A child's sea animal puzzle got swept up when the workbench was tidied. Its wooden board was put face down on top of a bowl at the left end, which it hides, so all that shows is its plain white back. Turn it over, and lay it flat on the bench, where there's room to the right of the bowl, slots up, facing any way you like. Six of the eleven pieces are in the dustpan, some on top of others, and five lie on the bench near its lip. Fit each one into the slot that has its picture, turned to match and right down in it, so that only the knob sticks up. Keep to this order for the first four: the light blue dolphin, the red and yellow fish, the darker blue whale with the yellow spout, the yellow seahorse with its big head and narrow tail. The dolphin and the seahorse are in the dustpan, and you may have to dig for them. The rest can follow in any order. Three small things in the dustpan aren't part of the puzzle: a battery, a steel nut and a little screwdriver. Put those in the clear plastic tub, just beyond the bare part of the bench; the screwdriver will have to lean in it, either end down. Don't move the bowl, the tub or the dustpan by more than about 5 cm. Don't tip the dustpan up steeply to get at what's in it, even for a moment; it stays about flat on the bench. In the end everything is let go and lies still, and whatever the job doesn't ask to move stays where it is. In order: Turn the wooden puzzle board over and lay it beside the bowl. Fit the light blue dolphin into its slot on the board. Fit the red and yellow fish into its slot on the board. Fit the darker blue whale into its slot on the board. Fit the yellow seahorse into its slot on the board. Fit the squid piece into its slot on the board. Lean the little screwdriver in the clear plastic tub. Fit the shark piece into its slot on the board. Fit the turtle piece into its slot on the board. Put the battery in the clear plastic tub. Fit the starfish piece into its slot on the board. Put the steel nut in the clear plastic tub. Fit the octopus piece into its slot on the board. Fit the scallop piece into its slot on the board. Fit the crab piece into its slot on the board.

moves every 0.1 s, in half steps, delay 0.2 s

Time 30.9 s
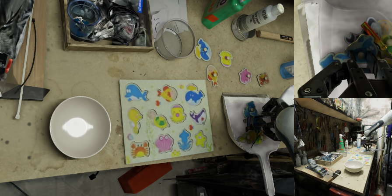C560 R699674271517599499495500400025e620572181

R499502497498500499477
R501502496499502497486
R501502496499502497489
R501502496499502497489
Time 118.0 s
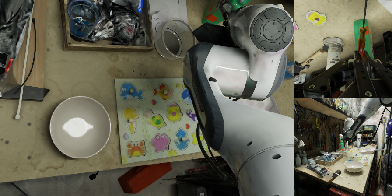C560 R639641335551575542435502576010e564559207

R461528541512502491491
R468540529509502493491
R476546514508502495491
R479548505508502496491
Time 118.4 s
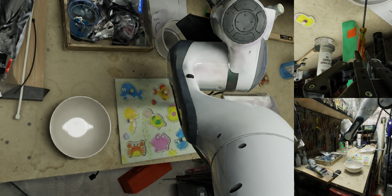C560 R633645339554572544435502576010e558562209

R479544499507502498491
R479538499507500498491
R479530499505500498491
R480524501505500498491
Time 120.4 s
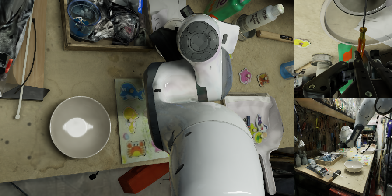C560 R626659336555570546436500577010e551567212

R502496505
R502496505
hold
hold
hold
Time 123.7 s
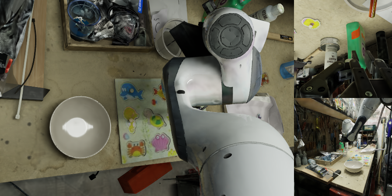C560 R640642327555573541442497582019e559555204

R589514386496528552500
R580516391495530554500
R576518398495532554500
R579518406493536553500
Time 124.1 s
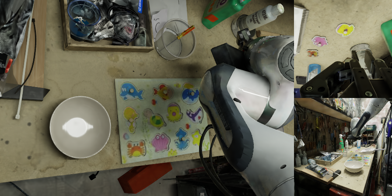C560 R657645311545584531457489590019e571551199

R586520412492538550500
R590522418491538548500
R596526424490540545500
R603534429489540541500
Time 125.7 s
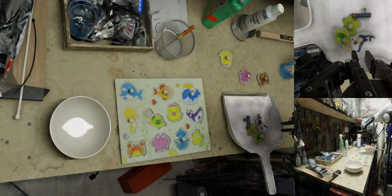C560 R707655266502600497516503599019e609575197

R494506517507504505500
R495506513505504504500
R497504508
R499504504
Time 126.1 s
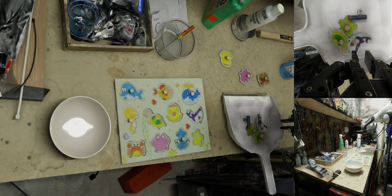C560 R706655268500600499518501598019e609577197

hold
hold
hold
hold
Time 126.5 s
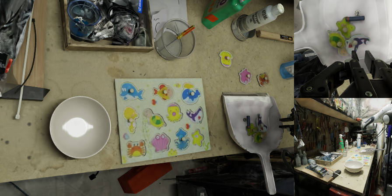C560 R706656268499600500518501598019e610577197

R500522500494500493519
R501546503487500489519
R503566503481500482516
R508572501477498477507
R511556498480498478500
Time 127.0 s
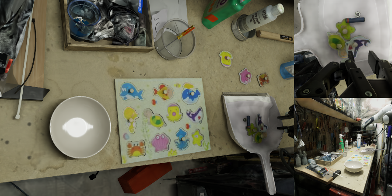C560 R705660269500600497519503598039e609579199

R513544494483498481500
R515532488488498485500
R516518485490498488500
R516514485493498489500
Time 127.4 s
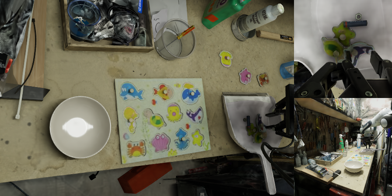C560 R704669271505599490519508598039e608583202

R514514486493498489500
R513516488495498490500
R511520487495498492500
R509514486495498492500
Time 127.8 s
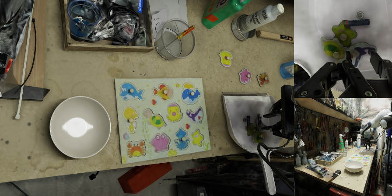C560 R705671270506599490520509598039e608585202

R509514488495498492500
R510512489495498492500
R510512489495498492500
R510512489495498492500
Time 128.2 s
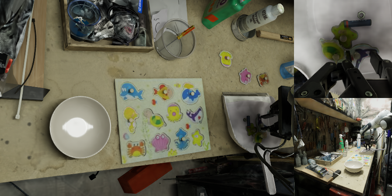C560 R705674270506599489520509598039e608586203

R512508490495496492500
R512506491495496492500
R512502491495496492500
R512500491496496492500
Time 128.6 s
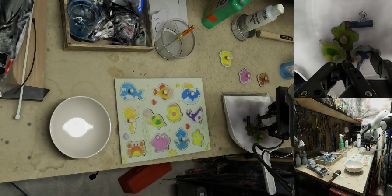C560 R705675269506599489520510598039e609586203

R512498491497496490500
R512498491497496490500
R508500490496498494500
R499498491
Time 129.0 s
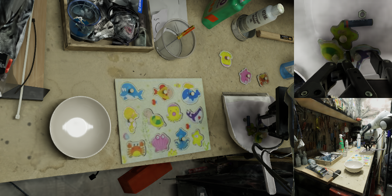C560 R707676270509599489520509598039e608586203

R498496495
R497496497
R497496497
R497496497
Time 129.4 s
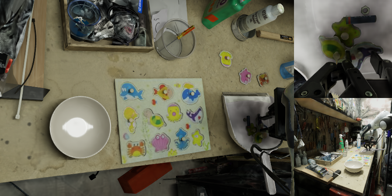C560 R707676269510599487519511598039e608586203

R496496499
R496496499
R497496501
hold
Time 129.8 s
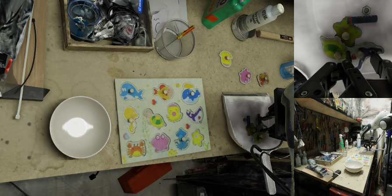C560 R707676268510599487519511598039e608586203

hold
hold
hold
R498502499500500500461
R500502500500500500461
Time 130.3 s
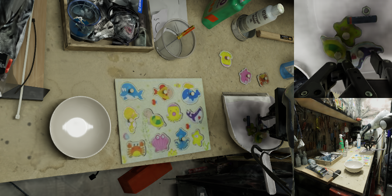C560 R707675268510599487519511598039e608585203

R499502502500500500465
R499500502500500500474
R499500502500500500483
R500500500500500500489
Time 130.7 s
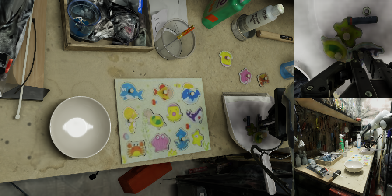C560 R707675268510599487519511598011e607585203

R500500500500500500489
R500500500500500500489
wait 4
R497484501
R492468504
R460452505502492501490
R428444504503484503490
R384446502507464509490
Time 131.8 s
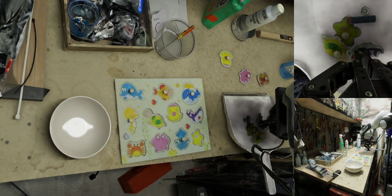C560 R706673269511599488519510598011e605582203

R351448499510446512490
R335458491514432514490
R330462482516424514490
R334468475519418511490
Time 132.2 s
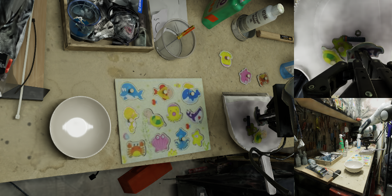C560 R690666274510599494498506600011e597567200

R339472473522416510490
R344478473524416505490
R348482474525418503490
R350494479525422501490
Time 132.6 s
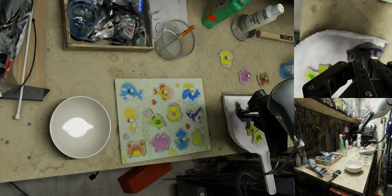C560 R666662275505600506457497590011e587551191

R356504481526428499490
R390526481524442498490
R426546481520454497490
R470554483514470497490
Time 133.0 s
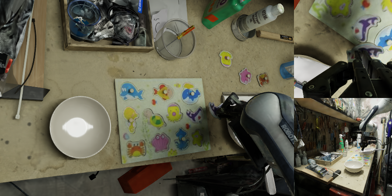C560 R642663275500598518426488566011e580542183

R501554485511482498490
R520534492509492499490
R528520500506498500490
R530508505
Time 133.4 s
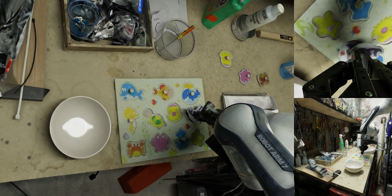C560 R634671272498598522417486554011e579540181

R529504508
R529504508
R529502508506502500490
R525504507
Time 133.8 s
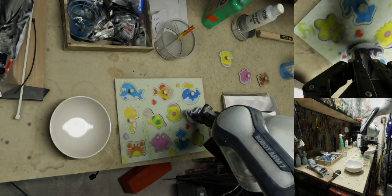C560 R635671272498597522417486554011e579540181

R520504509
R511504510
R505502510
R500500506
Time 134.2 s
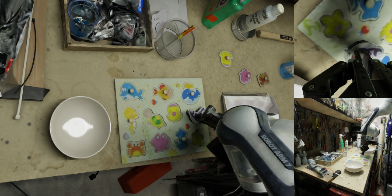C560 R638672272498597524418485554011e580541181

hold
hold
hold
hold
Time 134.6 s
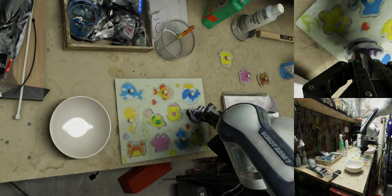C560 R638672273498597525417485554011e581541182

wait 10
R498504495
R496508494499502497490
R496512494
R496514494
R498514495
R499512497
R501510498
R500508500
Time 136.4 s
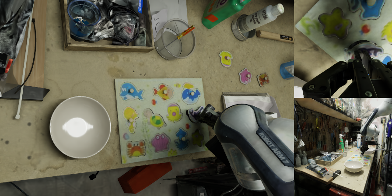C560 R638673272498597524417485554011e580541182

R500508500
R500508500
R500508500
R502506501
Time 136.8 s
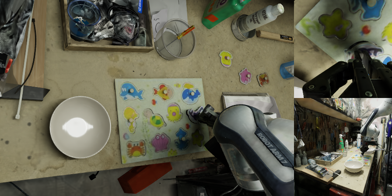C560 R637674272499597525417485554011e580542183

R502504501
hold
hold
hold
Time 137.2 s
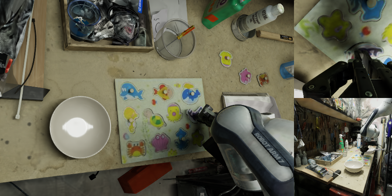C560 R637674272499597525418486555011e580542183

R504498501
R504496501
R503496503
R501498503
R501498503
R501498503
R501498503
R501498503
R501498503
R501498503
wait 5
R500506500499498504490
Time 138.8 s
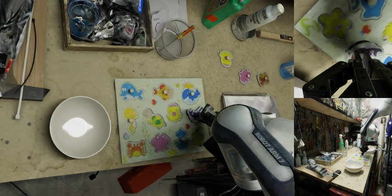C560 R638674272500597525418486555011e580542183

R500510500
R502508501
R503506499
hold
